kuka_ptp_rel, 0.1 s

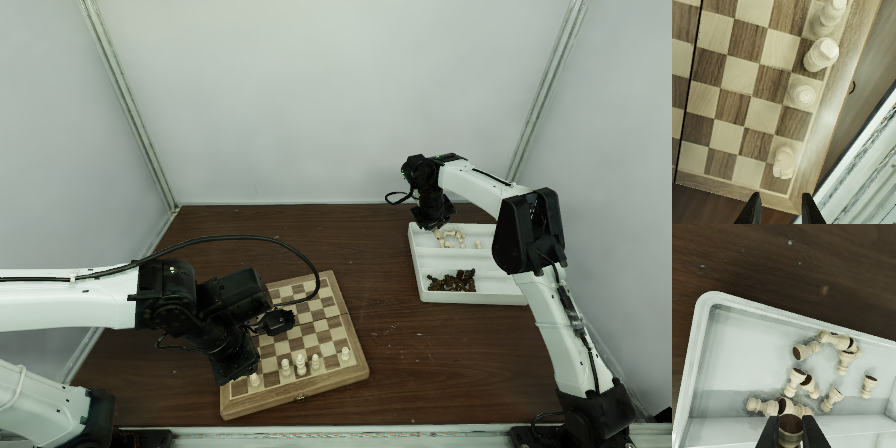R joints 21 142 134 -70 23 4, 514 -272 83, 31 -30 -90, 19 -91 37, 16. L joints -67 75 53 -54 -4 -8, 109 164 105, 14 -19 -97, -86 -51 -3, 25. Camera -177 6 656, 78 0 -63, -1 -100 -1

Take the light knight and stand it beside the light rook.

R: PTP_REL {A1 0.00, A2 0.03, A3 -0.08, A4 0.05, A5 0.00, A6 0.00}
R: GRIP(0.5)
